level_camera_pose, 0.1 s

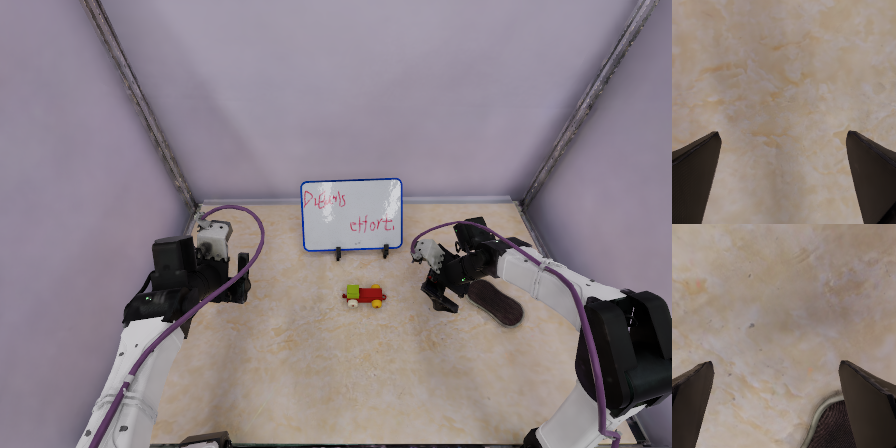R 264 742 416, -40 88 25, 43 -6 90, 87. L -248 619 374, 12 65 75, 99 0 -16, 87. Camera 813, -1 75 66, 100 1 0
R566685354460588525543494590087 L438655343512565575599500484087

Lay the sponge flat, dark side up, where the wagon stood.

R577684354469589533554487584088 L438655343512565575599500484088
